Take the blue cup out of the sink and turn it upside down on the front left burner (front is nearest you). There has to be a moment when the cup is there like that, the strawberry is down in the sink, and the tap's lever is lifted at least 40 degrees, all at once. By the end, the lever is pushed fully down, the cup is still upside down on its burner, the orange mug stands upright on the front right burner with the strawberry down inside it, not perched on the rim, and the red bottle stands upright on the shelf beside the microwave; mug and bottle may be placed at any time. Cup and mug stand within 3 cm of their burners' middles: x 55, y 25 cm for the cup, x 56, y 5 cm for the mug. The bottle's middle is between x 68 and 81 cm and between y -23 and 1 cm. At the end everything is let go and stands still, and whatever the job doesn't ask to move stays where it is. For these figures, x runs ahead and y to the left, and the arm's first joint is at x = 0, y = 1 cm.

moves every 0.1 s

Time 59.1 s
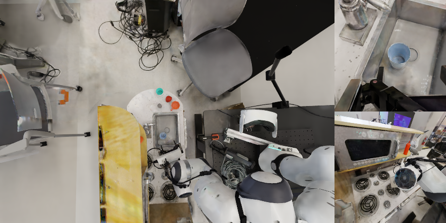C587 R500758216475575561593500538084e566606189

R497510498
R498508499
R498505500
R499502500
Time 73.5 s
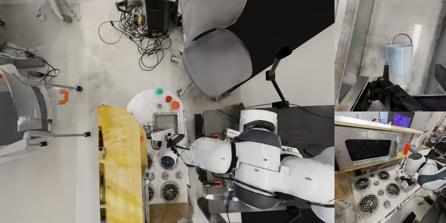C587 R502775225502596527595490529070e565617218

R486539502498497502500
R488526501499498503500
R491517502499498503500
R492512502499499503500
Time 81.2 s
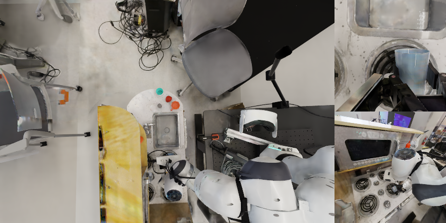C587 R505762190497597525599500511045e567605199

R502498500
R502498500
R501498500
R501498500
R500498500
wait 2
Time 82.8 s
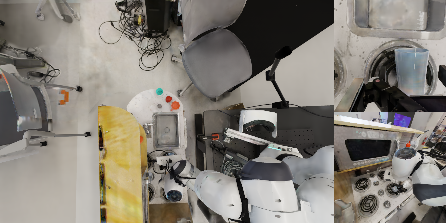C587 R505761190497597525599500511079e567604199

hold
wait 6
R500499500504500500500
R500499500507500501500
R499496500516500502500
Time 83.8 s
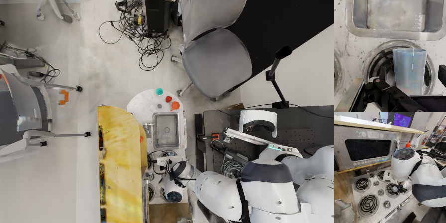C587 R506761191498596529599498512078e567604196

R497494500525500504500
R494495500530500506500
R491498498531500508500
R489504500525500508500
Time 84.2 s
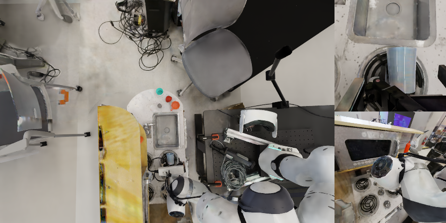C587 R508758190497584554599496512078e568604182

R488512502518500507500
R487516506511500506500
R486517509507500505500
R486514508504500504500
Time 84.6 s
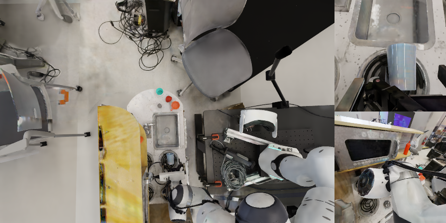C587 R508759190495577564599496512078e569608174

R487512505503500504500
R489510502502500504500
R490509501502500504500
R491509501501500504500
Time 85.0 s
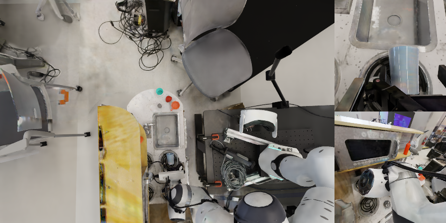C587 R507759191495576564599497512078e568609174

R491509501501500504500
R493509500501500503500
R495507500
R496504500
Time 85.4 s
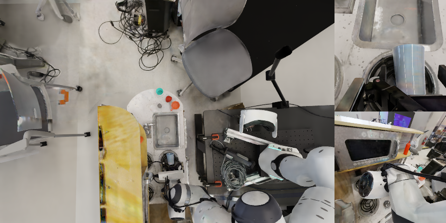C587 R506762191493576565599499512078e568612174

R498501500
hold
R500498500
R501498500
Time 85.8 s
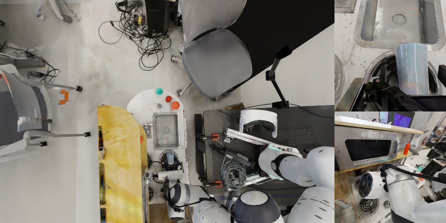C587 R505762191493575565599500512078e567612174

R501498500
R502498500
R502498500
R502498500
R502498500
R502498500
R502498500
R502498500
R502498500
R502498500
R501498500
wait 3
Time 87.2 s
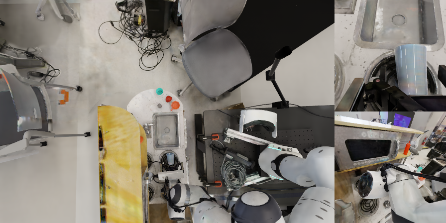C587 R505761191493575565599500512078e567612174

hold
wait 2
R500501500500500500460
R500501500500500500460
R500501500500500500460
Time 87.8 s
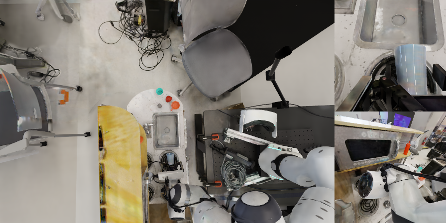C587 R505761191493575565599500512060e568612174

R500501500500500500460
R500501500500500500460
R500501500500500500460
R500501500500500500460
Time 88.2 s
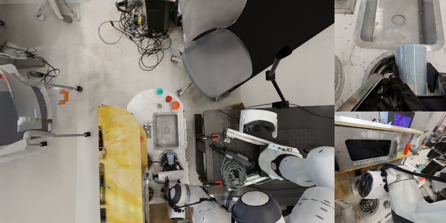C587 R505761191493575565599500512045e568611174

R500501500500500500460
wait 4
R501492500496500500490
R501484499492500499490
R502469494481500498490
R504455490471501497490
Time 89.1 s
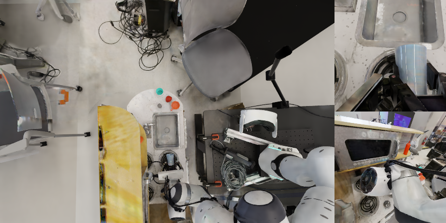C587 R505759189492581559599501512045e568607177

R505457478464502496490
R506463469461502496490
R506475458460502497490
R506487451460502497490
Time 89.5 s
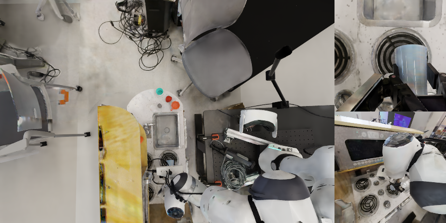C587 R505750180497597525600501508045e571596194

R504494446460502498490
R501497446460502498490
R497498446460502499490
R493500446459503500490
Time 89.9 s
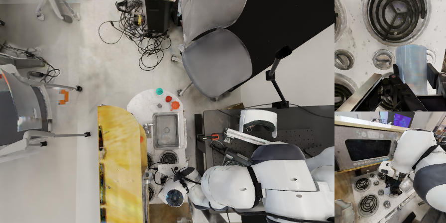C587 R508748164501599488600500506045e572599213

R490501445458504500490
R488501444457504501490
R485500444457505501490
R481499444456506502490
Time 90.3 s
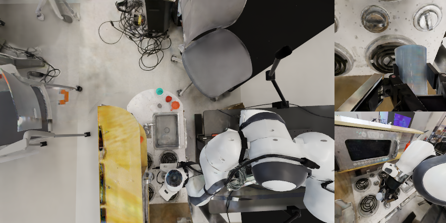C587 R510748151504590456600498505045e572612232

R477505446458507502490
R476511449459507501490
R477520464469506501490
R477524477478506501490
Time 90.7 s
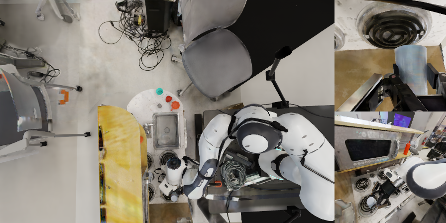C587 R510751135502567426600498501045e577640246

R478522490487505502490e505548497
R480517497493503502490e499526493
R481510502496502502490
R482506505
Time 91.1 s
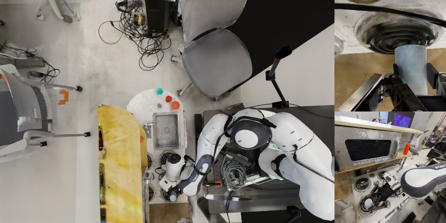C587 R508757132500560420600498498045e578651245

R484503505
R486502505e496498495
R487502505e496498495
R488502506
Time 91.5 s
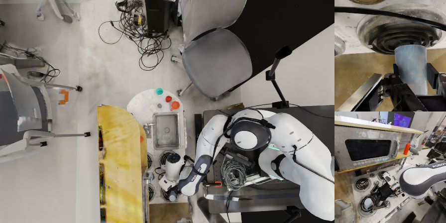C587 R507757131499559420600499498045e578651244

R488501507
R490501506
R494500504
R498500502
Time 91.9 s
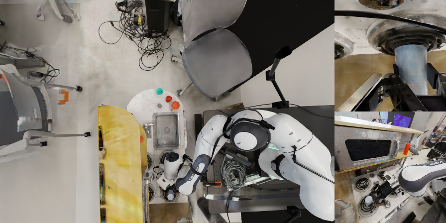C587 R504758133498559420600500497045e577651244

hold
hold
hold
hold
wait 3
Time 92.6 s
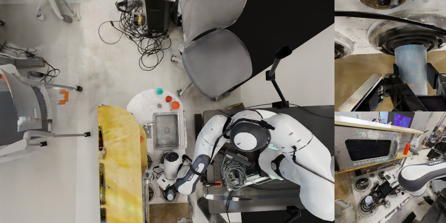C587 R504758133498559420600500498045e577651244

R501500501501500500533
R501500501501500500533
R502500500500500500533
R502500500500500500526
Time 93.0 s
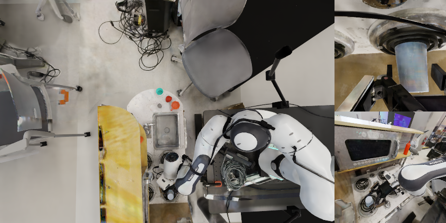C587 R504757133498560420600500498066e577651244

R502501500500500500516
R501501501500500500507
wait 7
R500492506
R500485512
